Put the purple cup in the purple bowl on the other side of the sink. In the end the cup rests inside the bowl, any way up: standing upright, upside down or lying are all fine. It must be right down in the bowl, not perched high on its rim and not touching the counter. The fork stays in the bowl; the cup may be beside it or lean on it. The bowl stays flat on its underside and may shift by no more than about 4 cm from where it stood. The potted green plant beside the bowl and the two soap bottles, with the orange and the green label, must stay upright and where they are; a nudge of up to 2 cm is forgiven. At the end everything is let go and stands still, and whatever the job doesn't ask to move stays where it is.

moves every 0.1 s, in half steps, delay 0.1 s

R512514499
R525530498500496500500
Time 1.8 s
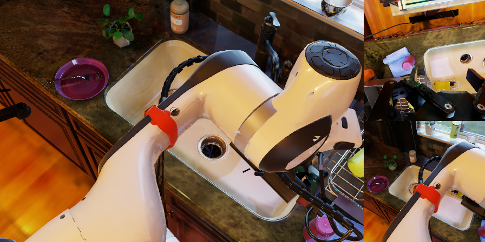C558 R549678327502600501435500576090e451630258

R544550496
R562568493500492500500
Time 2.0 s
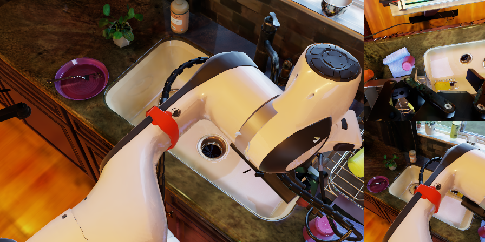C558 R551681327502600502435500576090e452629258

R570574492499490502500
R571578493497488501500
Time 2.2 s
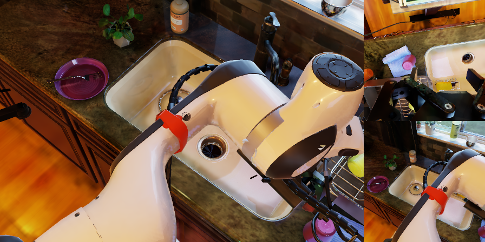C558 R554685327502600502434500575090e453628259

R573578494497488501500
R571574493498488499500
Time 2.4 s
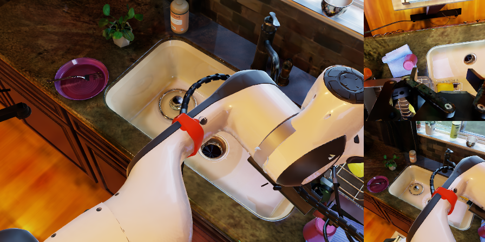C558 R560693326502600501432500573090e457625261

R571574493498488499500
R572574491498488499500
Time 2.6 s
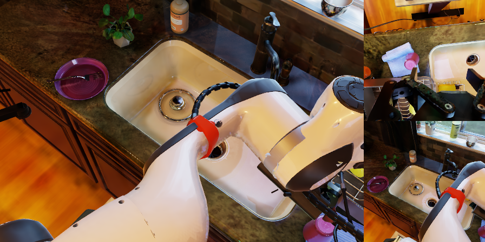C558 R564698326502600501430500571090e461623263

R570572492497490501500
R571574493499490502500
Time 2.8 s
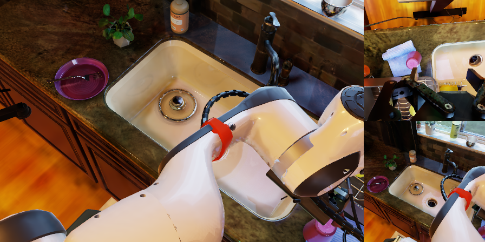C558 R568702325501600501429500570090e463621264

R573576494499488502500
R573576494498488499500
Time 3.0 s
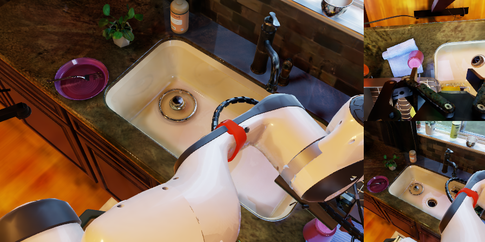C558 R572707325501600501428500569090e468619267

R571578493498488499500
R571580495498488499500
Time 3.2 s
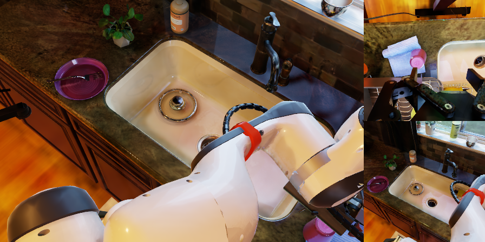C558 R578714324501600501426500567090e474616271

R566578495497488501500
R564582494497490501500
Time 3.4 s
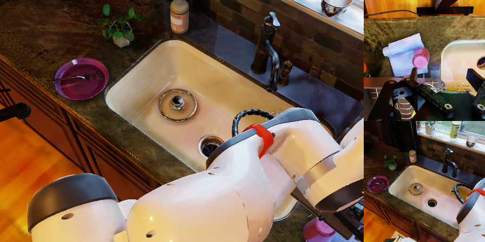C558 R582720324500600501425500566090e479615274

R564582494497490501500
R561578497498492499500
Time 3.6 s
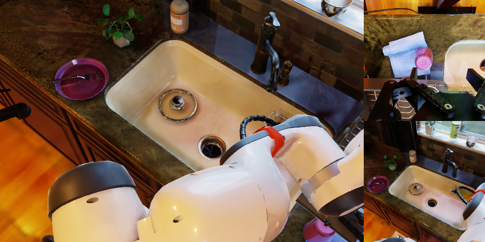C558 R585726323500600500423500564090e484614278

R551556499498494499500
R541548501
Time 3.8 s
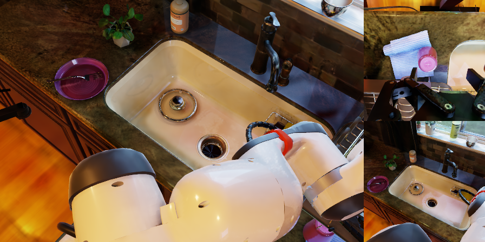C558 R588731323500600499423501564090e488613281

R535540505
R531536505
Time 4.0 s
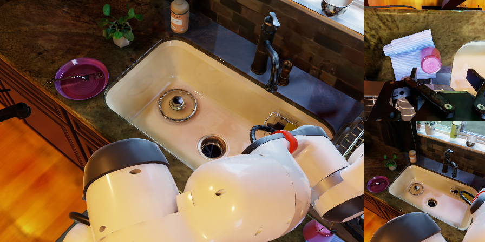C558 R589734323501600499423501563090e490613283

R527534503
R524528504
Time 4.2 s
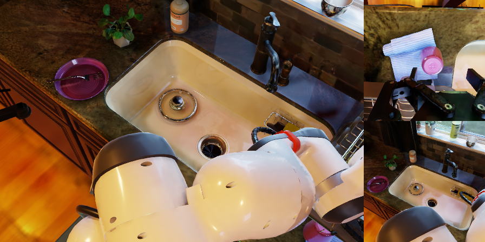C558 R590737323500600499423501563090e493613285

R523524504
R521520503
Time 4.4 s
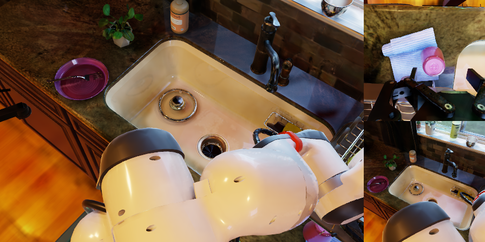C558 R590738323500600499423501563090e494613286

R521518503
R521518503
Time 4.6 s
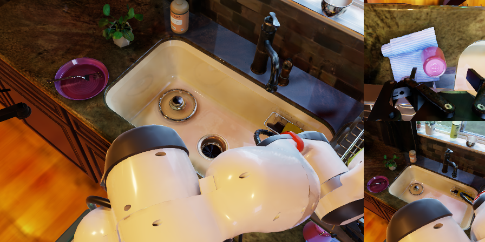C558 R591740322500600499423501563090e495613287

R520516505
R518512504
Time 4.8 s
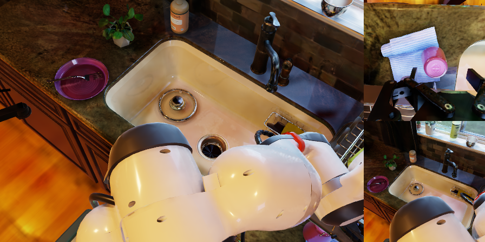C558 R591741322500600499423501563090e496613288

R515506505
R515502505
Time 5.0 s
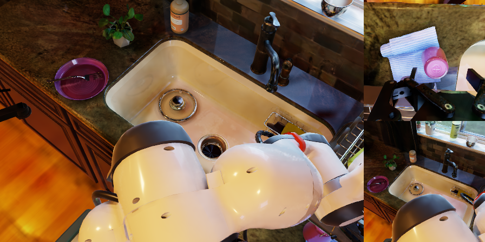C558 R591742323500600499422501563090e497613288

R515500505
R515498505
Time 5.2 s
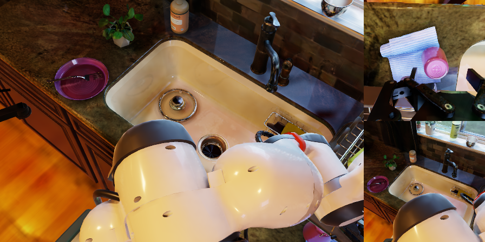C558 R591742323500600499422501563090e497613288

R516498503
R513498501
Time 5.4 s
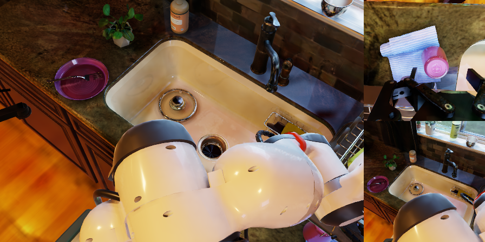C558 R592742323500600499422501563090e497613289

R509500500
R504502502
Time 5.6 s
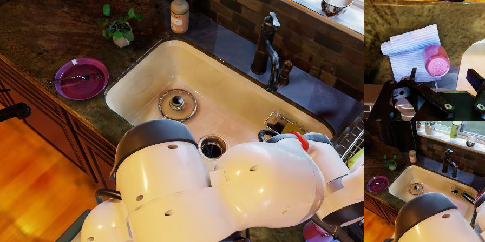C558 R593742323501600500422501563090e498613289

R502502501
hold
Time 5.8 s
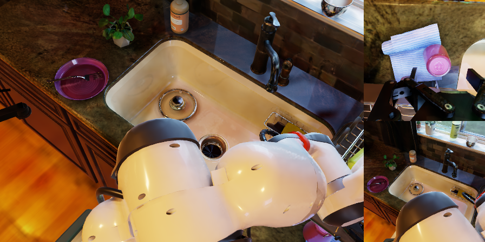C558 R593742323501600500422501563090e498613289

hold
hold
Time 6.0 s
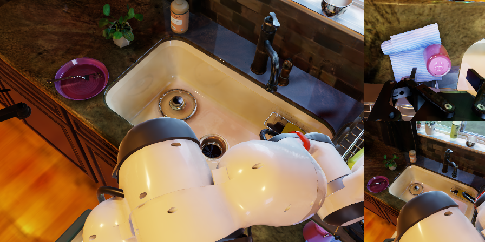C558 R593742323501600500422501563090e498613289

hold
R501518503
R502540505
R502558505
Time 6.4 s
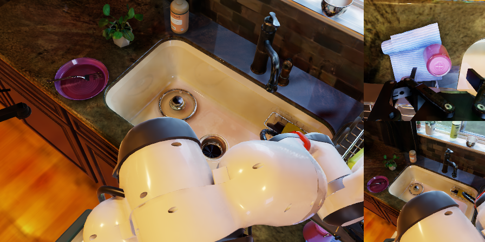C558 R594743323501600500422501563090e499613290

R499566502
R496564500
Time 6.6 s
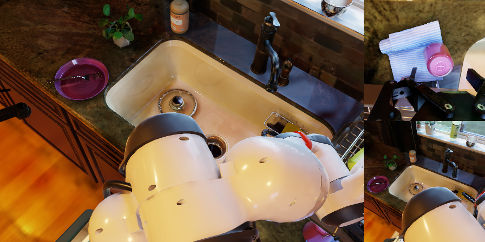C558 R595748324501600500422501563090e503614294

R494554499
R494538499
